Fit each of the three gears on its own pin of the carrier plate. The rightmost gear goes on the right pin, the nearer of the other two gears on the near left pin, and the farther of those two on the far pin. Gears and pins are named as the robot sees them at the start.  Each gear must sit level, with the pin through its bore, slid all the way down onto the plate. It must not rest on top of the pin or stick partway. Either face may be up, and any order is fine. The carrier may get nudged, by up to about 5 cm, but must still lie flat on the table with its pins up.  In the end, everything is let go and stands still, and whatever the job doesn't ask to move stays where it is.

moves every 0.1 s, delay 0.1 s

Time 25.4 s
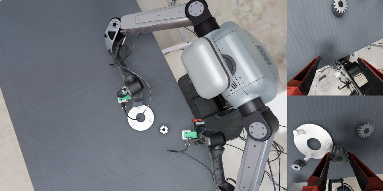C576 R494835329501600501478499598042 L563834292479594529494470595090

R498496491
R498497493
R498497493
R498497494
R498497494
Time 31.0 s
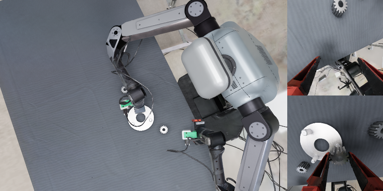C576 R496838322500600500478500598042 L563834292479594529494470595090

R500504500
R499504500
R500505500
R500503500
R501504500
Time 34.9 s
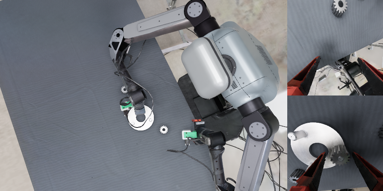C576 R496846322500600500479500598062 L563834292479594529494470595090

R495478502
R492481506501501501500
R491485508501503501500
R489490511500504501500
R488493513500504501500
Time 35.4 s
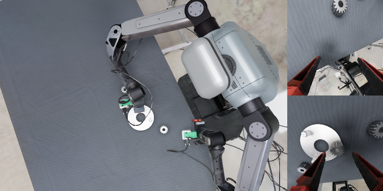C576 R495837323500600500481500598062 L563834292479594529494470595090

R489495512501504501500
R489497511500504500500
R490498511500504500500
R488498514500505500500
R487498514500505501500
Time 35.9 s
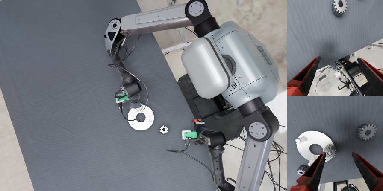C576 R491836328500600500488500599062 L563834292479594529494470595090

R487498514500505501500
R488498513500505500500
R489498511500505500500
R489498512500505501500
R489499512500504501500
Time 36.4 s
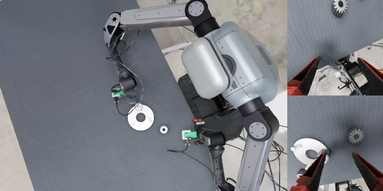C576 R486836334500600500496500600062 L563834292479594529494470595090

R489499512500504500500
R489498512500504500500
R490498511500504501500
R490498510500504501500
R492498508500503500500
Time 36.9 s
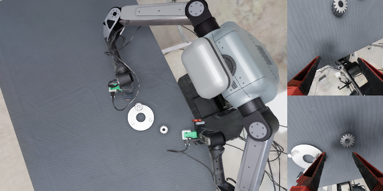C576 R482836339500600501502499600062 L563834292479594529494470595090

R492498507500503500500
R492498507
R494498505500502501500
R495499505
R495499505500502500500
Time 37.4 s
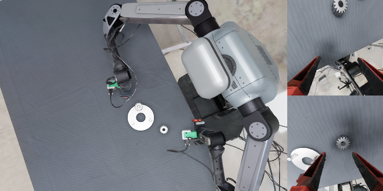C576 R481836341500600500505500600062 L563834292479594529494470595090

R494499506
R494499505
R494499505
R495499504500501501500
R495499504
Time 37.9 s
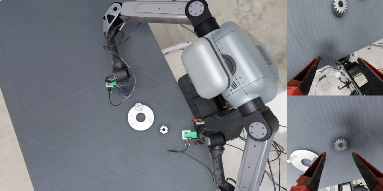C576 R479836343501600500507500600062 L563834292479594529494470595090

R496500504
R495500504
R496500504
R496502504
R496503503
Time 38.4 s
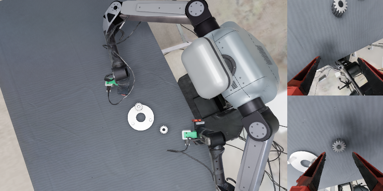C576 R478837345500600500508500600062 L563834292479594529494470595090

R496504503
R498503503
R498502502
R498501501
hold
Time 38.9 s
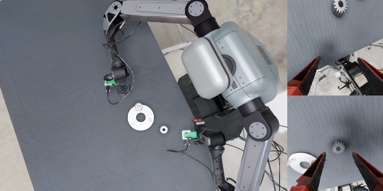C576 R477838345500600500508500600062 L563834292479594529494470595090

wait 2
R500504501
R500508501
R501509501
R501509500
R501508499
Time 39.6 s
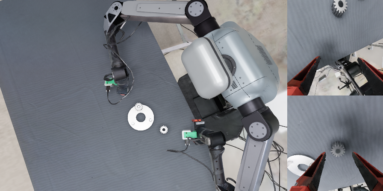C576 R477840346500600500508500600062 L563834292479594529494470595090

R501507499
R501506499
R501503499
R502501498
R501500498
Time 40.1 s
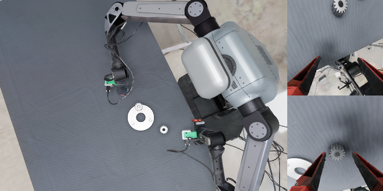C576 R476843346500600501509499600062 L563834292479594529494470595090

R501500498
R501500498
R501500498
R501502498
R501503499
R501505500
R500505500
R500505500
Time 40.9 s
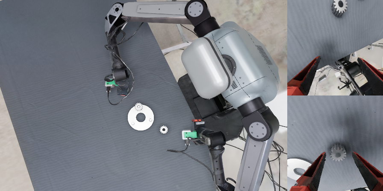C576 R477844346500600500508500600062 L563834292479594529494470595090

R500505499
R501505499
R500505499
R500505500
R500505500
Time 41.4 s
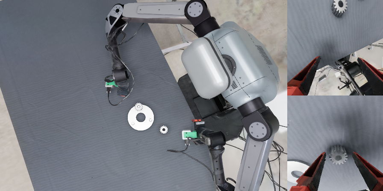C576 R477847346500600500508500600062 L563834292479594529494470595090

R501504500
R500502500500500500460
R500501500500500500460
R500500500500500500460
R500500500500500500460
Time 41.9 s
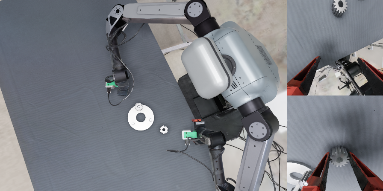C576 R477848346500600500508500600042 L563834292479594529494470595090

R500500500500500500460
R500500500500500500460
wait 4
R500490500
R500479500
R499472499
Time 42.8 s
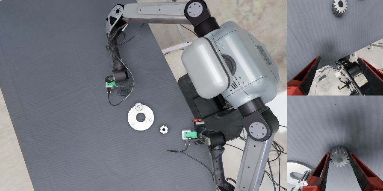C576 R478847346500600500508500600042 L563834292479594529494470595090

R496469497
R496475495500501501490
R498479492
R500485488500502501490
R502489484
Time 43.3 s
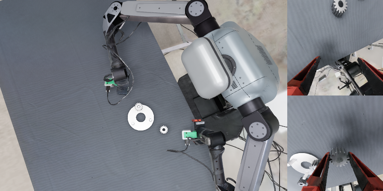C576 R477837344501600501510499599042 L563834292479594529494470595090

R502492485499501500490
R502494485
R500496485500502501490
R501497482
R502496482500502501490
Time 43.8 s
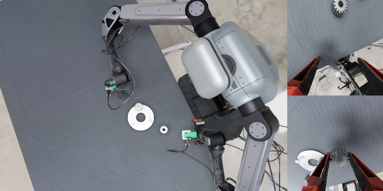C576 R479835337501600501513499599042 L563834292479594529494470595090

R502496482
R502496483499502501490
R501496487
R500496487
R500496485500502501490
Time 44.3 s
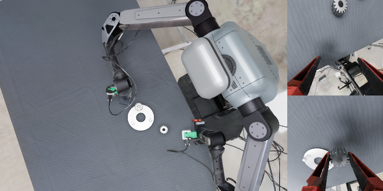C576 R481835331501600500516500599042 L563834292479594529494470595090

R501496483
R503496482500501500490
R502496482500502500490
R502496482499502501490
R501496487
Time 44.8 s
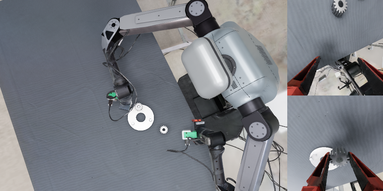C576 R482835324501600501520499598042 L563834292479594529494470595090

R501496488500501501490
R500496486500502501490
R501496482500502501490
R502496481499502501490
R502496482
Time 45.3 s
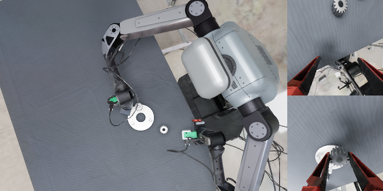C576 R483835318501600501523499597042 L563834292479594529494470595090

R502496483499502500490
R501496487
R501496487
R501496486500501501490
R502496484
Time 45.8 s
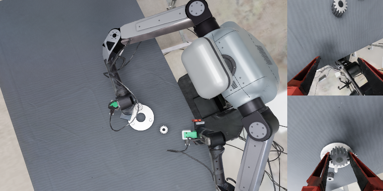C576 R484835312501600501526499597042 L563834292479594529494470595090

R502495484
R501495486500501501490
R500496488
R501496489
R501496490
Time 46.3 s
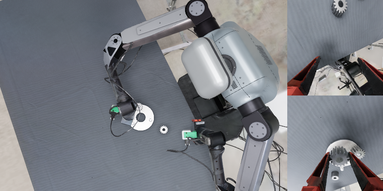C576 R485835306501600501527499596042 L563834292479594529494470595090

R500496491499501500490
R499496494
R499496495
R499496493
R500496492
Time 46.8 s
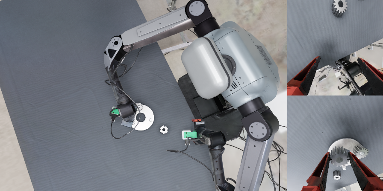C576 R486835304501600501528499596042 L563834292479594529494470595090

R500496492
R500496494
R500496494
R499497493
R499498493
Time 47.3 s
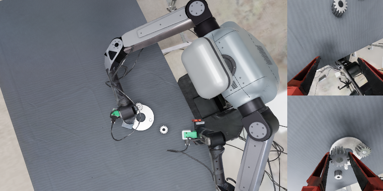C576 R486836302501600501528499596042 L563834292479594529494470595090

R500498494
R500499496
R500501496
R500501496
R500501497
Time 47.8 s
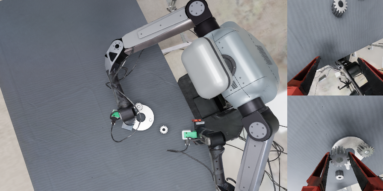C576 R486836300501600501528499596042 L563834292479594529494470595090

R500502498
R500501498
hold
R500498498
R499498498
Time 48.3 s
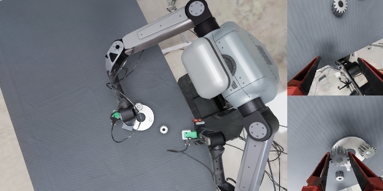C576 R487838300501600501528499596042 L563834292479594529494470595090

R499498498
R499498498
R499498498
R499498499
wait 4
R501501500
R503501500
R505502501
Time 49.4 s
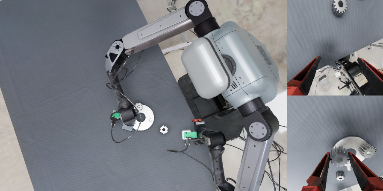C576 R486837300500600500528500596042 L563834292479594529494470595090

R506503501
R507504501
R505505501
R504506501
R503506501
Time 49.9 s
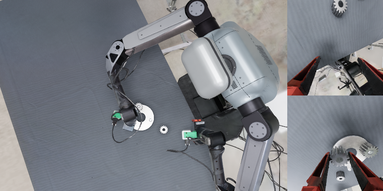C576 R487838299500600500529500596042 L563834292479594529494470595090

R503507501
R503507501
R503507501
R503506501
R502506500
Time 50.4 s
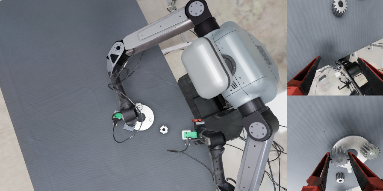C576 R488840300500600500528500596042 L563834292479594529494470595090

R503506500
R503507500
R502507501
R502507500
R503507500
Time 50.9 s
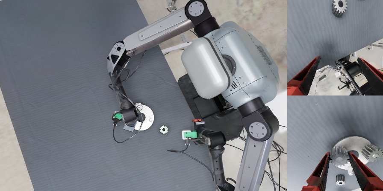C576 R488842300500600500528500596042 L563834292479594529494470595090

R503507501
R502507501
R502507501
R502507500
R503507500
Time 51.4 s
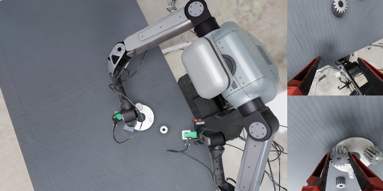C576 R488844300500600500528500596042 L563834292479594529494470595090

R503507500
R503507501
R503507501
R502507500
R502506500
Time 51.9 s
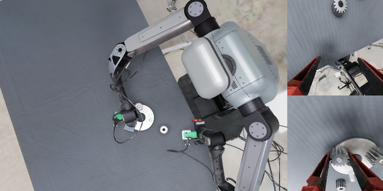C576 R488846300500600500528500596042 L563834292479594529494470595090

R502504500
R502504500
R501504500
R501504500
R502504500
R502504500
R502504500
R501502500
R501501500
R501501500500500500522
R501501501500500500522
R502502501500500500519
R503501502
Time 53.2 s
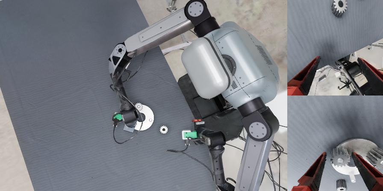C576 R487846299499600500528500596061 L563834292479594529494470595090

R502501502
R502501502
R502501502
R501492501
R500484501
R500478500
R499477499
